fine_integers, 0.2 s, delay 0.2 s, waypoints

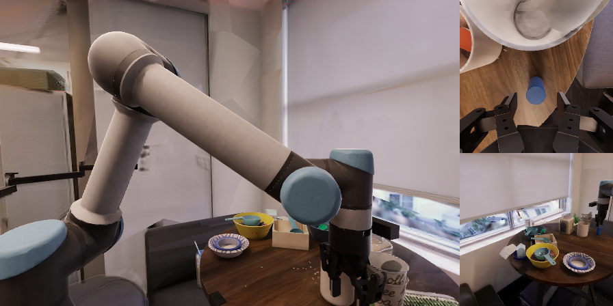R 568 -265 88, 0 0 -100, -9 -100 0, 52. Camera 163 -551 414, 44 89 -6, 90 -44 -1
56769,-26519,8840,31378,-1446,-13,5225

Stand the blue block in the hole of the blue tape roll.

56864,-26371,5975,31361,-1348,-127,5233
